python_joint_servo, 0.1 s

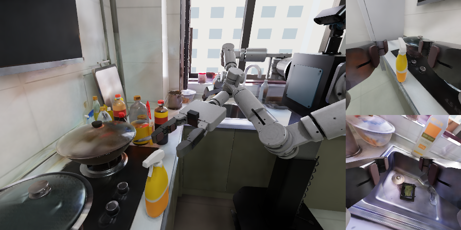R joints 0 77 149 99 80 -117 -25, 438 -560 345, 3 -84 -53, -94 -20 27, 101. L joints -140 -104 154 -79 -131 -129 105, 699 391 456, 58 79 -20, 80 -60 1, 102. Camera 636 881 767, 8 -92 -38, -100 -9 0
right.servo_j([-0.006, 1.352, 2.607, 1.720, 1.399, -2.048, -0.428])
right.gripper.move(0.101)
left.servo_j([-2.446, -1.808, 2.688, -1.378, -2.280, -2.244, 1.824])
left.gripper.move(0.102)

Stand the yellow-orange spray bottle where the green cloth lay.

left.servo_j([-2.421, -1.800, 2.669, -1.384, -2.259, -2.224, 1.828])
left.gripper.move(0.100)
